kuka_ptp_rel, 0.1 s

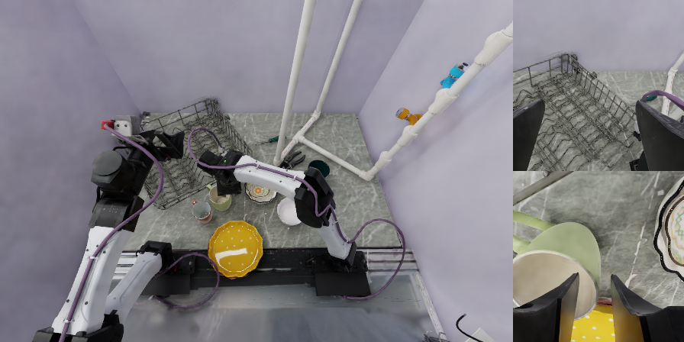R joints 60 125 110 -61 14 52, 240 89 95, 33 8 -94, 12 -99 -4, 31. L joints -7 40 48 -4 5 -12, 292 247 375, 98 -20 7, -21 -96 19, 89. Camera -123 6 855, 52 -2 -86, -1 -100 2

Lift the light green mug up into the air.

R: GRIP(0.0)
